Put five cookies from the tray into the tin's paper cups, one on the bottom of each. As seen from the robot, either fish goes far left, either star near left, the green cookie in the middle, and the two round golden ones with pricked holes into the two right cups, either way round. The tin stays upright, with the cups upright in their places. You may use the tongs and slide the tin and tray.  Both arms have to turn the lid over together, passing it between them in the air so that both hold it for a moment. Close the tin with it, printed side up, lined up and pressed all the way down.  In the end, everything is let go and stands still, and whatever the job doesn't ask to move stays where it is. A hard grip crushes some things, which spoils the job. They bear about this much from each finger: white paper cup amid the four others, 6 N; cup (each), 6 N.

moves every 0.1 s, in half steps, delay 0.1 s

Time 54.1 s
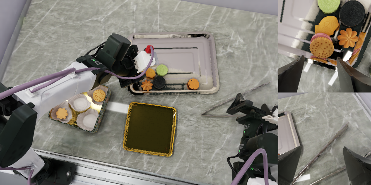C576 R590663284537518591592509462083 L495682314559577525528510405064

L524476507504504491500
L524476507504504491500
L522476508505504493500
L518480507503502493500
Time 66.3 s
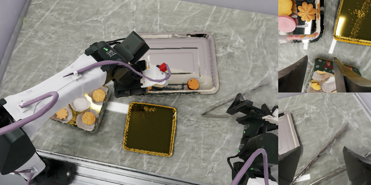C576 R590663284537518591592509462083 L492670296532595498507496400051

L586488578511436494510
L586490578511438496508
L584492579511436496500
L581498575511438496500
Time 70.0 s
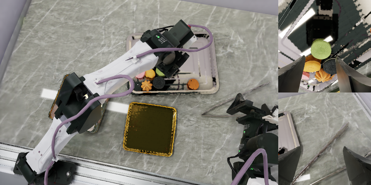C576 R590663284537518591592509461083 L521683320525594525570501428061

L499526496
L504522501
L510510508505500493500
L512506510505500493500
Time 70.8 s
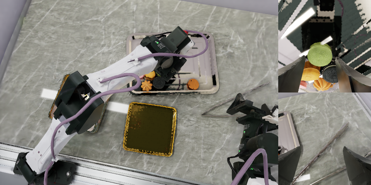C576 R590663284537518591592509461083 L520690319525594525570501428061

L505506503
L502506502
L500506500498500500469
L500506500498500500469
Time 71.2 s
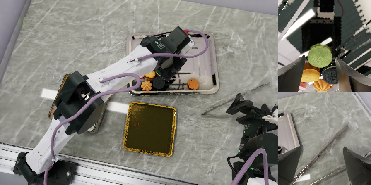C576 R590663284537518591592509461083 L520690319526593525570500428057

L500506500498500500477
L500506500498500500489
L500506500498500500489
L500506500498500500489
L500506500
L498506500
L498484498
L496464499
L489424496498496502490
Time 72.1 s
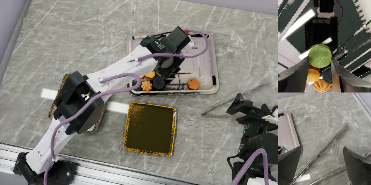C576 R590663284537518591592509461083 L520690319525593525570500428042

L482386493498494502490
L456370483496488503490
L428366468495484503490
L405392454491480506490
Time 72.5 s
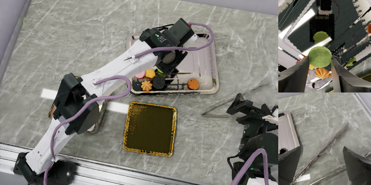C576 R590663284537518591592509461083 L520679318525594525570500429042

L395408455493478504490
L396432460495476503490
L396458462495476503490
L401472465496476503490
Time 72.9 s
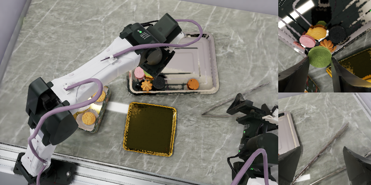C576 R590663284537518591592509461083 L506668311520596522576499435042

L406476469498476502490
L411472474502476500490
L412468478504476497490
L411470476504476499490
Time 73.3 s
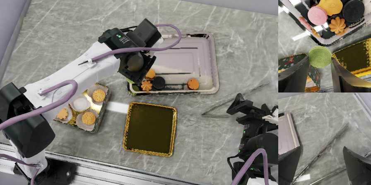C576 R590663284537518591592509461083 L491668305514597518582498443042

L409472474502476500490
L408476472502478502490
L408480470500478502490
L406482469500478502490
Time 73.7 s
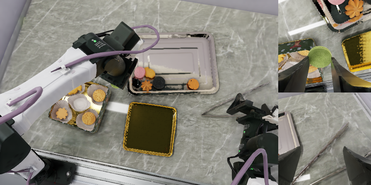C576 R590663284537518591592509461083 L478666300512598517587498451042

L405482467500478502490
L405484465501478504490
L404490463499478504490
L406496460497478505490
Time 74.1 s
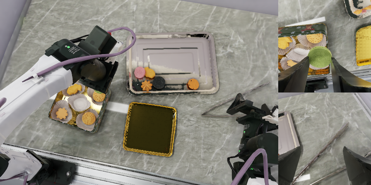C576 R590663284537518591592509461083 L465665295509598517592498460042

L408502460495480505490
L434502469497486505490
L447508472497490505490
L456514474497494505490
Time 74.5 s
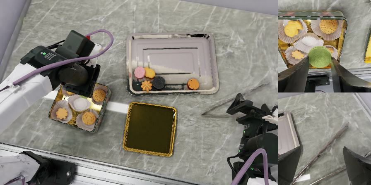C576 R590663284537518591592509461083 L454665291507598516595498469042

L454520473497494505490
L457516480499494504490
L469512488
L476510493
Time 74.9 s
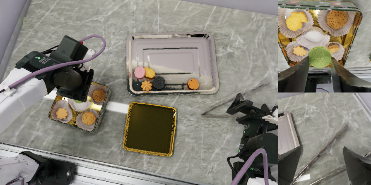C576 R590663284537518591592509461083 L448668288504599513596499473042

L480514492
L480514492504498501490
L480512494
L480512494
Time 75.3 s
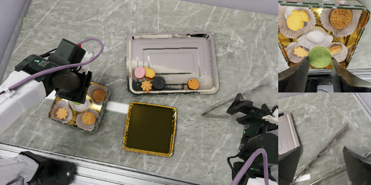C576 R590663284537518591592509461083 L447671287504599513596500474042

L483506497
L487502497
L489498498
L489498496
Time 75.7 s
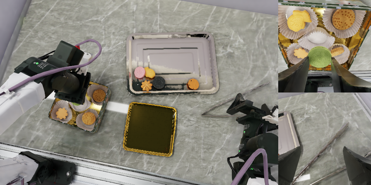C576 R590663284537518591592509461083 L446672287504599513597499474043

L489498494
L489498494
L489498494
L493498497
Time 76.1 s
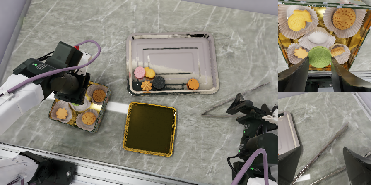C576 R590663284537518591592509461083 L445672287504599514597499474043

L496500499
hold
hold
hold
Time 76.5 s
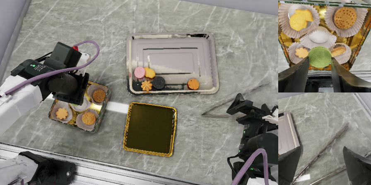C576 R590663284537518591592509461083 L445672287504599515597500474043

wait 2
L498514500
L496528503
L496542503
L499552506
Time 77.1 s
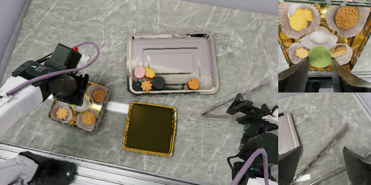C576 R590663284537518591592509461083 L444674286503599515597500474043

L502552510
L504552511
L505542513
L505536513
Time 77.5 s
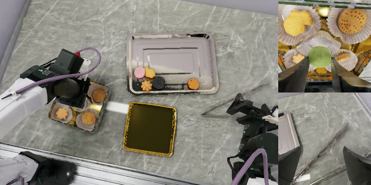C576 R590663284537518591592509461083 L443681285503599514597501474043

L504528511
L504522511
L502516508
L502512508
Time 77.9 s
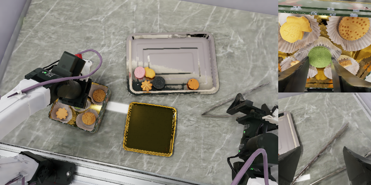C576 R590663284537518591592509461083 L444684286504599515597500474043

L501510504
L500508502
L500508502498498500514
L500508500498498500506
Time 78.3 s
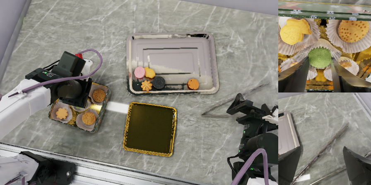C576 R590663284537518591592509461083 L444685287504599516597500474043

L500508500
L500504500498498500495
hold
hold
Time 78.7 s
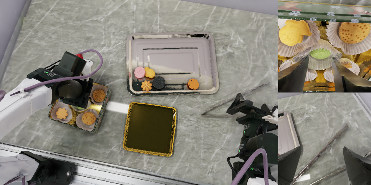C576 R590663284537518591592509461083 L444686287504599515597500474048

hold
L500476500
L498454498
L499412496
L504372501
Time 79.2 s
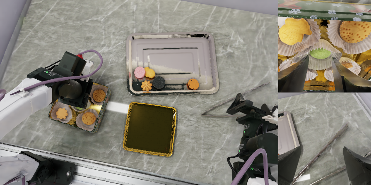C576 R590663284537518591592509461083 L443685286503599513597501474047

L529354492505498497489
L549358471502496500489
L564408446494494501491
L576450433491492504500
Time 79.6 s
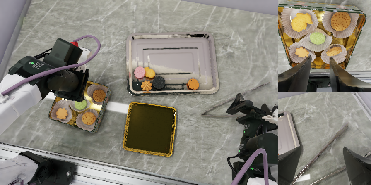C576 R590663284537518591592509461083 L447668289505598519597500475037

L572480436493488504500
L574492446496486503500
L581496457500484500500
L584500462502484500500
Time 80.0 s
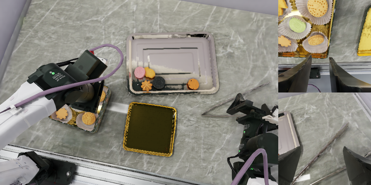C576 R590663284537518591592509461083 L460664278503599514597501475036

L587502466502484498500
L589504467504484497500
L590506471505484497500
L587520476507486494500
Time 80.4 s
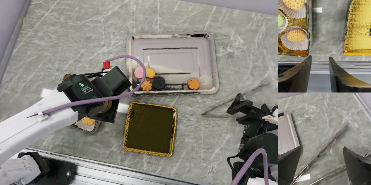C576 R590663284537518591592509461083 L472667271500599513598502479036

L578528482507488494500
L560524492507488494500
L544526497507490494500
L535526501507492494500
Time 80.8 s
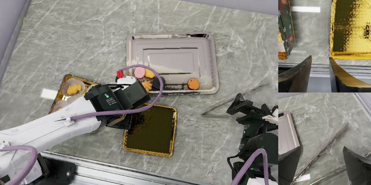C576 R590663284537518591592509461083 L481673267500599513599503483036

L527530501507496494500
L520532496
L511532494
L509526496
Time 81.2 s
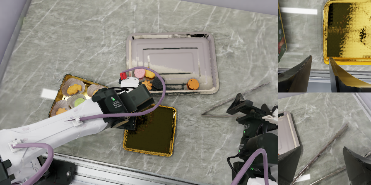C576 R590663284537518591592509461083 L485677267501599515599501486036

L505522497
L504522497
L503522495
L503522495
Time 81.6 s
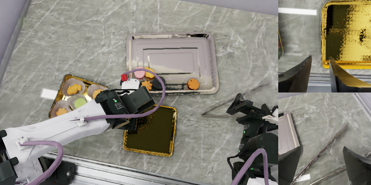C576 R590663284537518591592509461083 L485680267502599516599500486036

L503516495
L503508495
L503504495
L501502496
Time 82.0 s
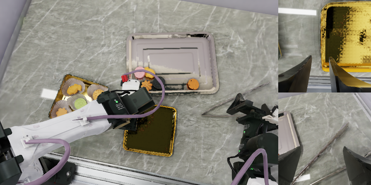C576 R590663284537518591592509461083 L485682267502599516599500486036

L501502494
L499502494
L499502494
L497502496
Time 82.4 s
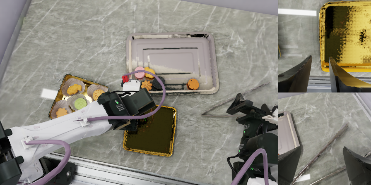C576 R590663284537518591592509461083 L486682267502599516599500486036

hold
hold
hold
hold
